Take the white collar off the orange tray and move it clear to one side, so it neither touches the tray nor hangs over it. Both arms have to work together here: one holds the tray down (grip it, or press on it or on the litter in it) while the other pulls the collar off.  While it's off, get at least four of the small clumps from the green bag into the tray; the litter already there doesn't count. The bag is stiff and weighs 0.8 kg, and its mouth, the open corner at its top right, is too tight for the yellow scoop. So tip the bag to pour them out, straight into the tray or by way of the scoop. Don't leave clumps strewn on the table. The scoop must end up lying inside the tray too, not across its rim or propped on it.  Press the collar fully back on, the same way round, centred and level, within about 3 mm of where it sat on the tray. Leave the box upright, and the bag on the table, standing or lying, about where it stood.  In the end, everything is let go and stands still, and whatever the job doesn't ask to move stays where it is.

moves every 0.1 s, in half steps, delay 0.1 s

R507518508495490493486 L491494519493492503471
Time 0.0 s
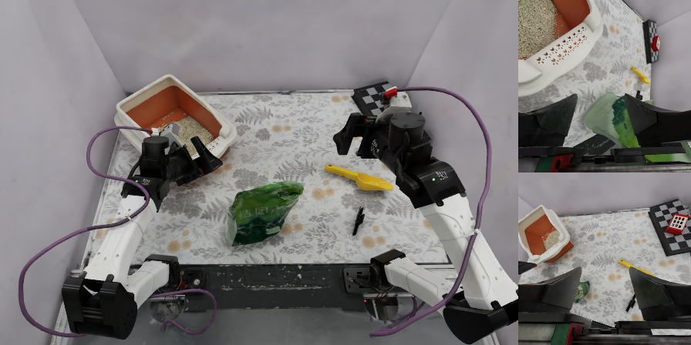C560 R553655368476539589596523516091 L457689367543556571579438500092

R515536515492480486486 L483488537486482503471
R523556525488468481490 L473478556481474506479
R521570526485456478500 L469462567481468508500
R518572523487446479500 L465458568483466507500
R516570517490440480500 L464464565481464508500
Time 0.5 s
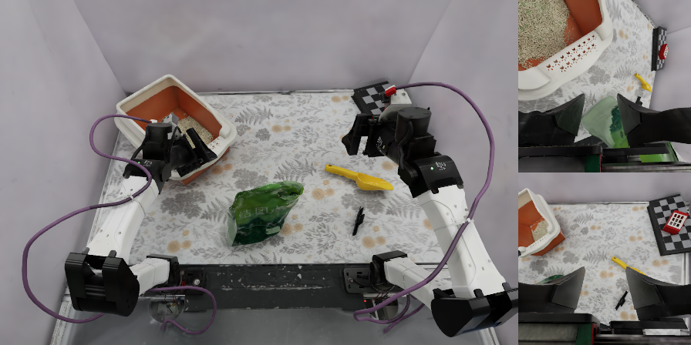C560 R561665373471549582596516524077 L454687376533565568580442517064

R517570510493438483500 L462472559479462506500
R518568508496436484500 L461476557477462507500
R519568503497438488500 L460476555480462508500
R520568501501440491500 L459478553480462508500
R518566497501442493500 L458480550481462508500
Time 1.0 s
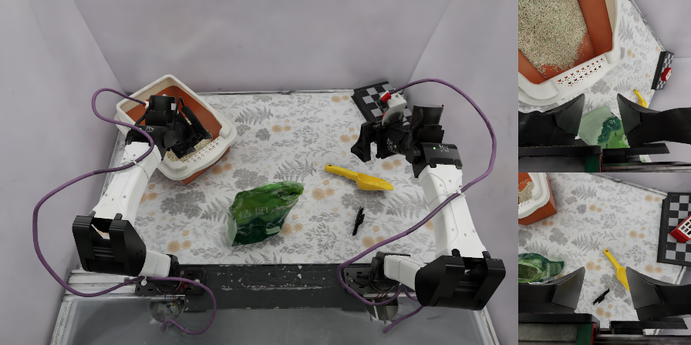C560 R569679377455558568587510549077 L450684388517575564577449539064

R519564494503446497500 L459482547481462508500
R516560491506448498500 L457484543481462508500
R517558489506452500500 L458486541482464509500
R515556485507454501500 L458488539484464509500
R515554485508458503500 L459490536484464509500
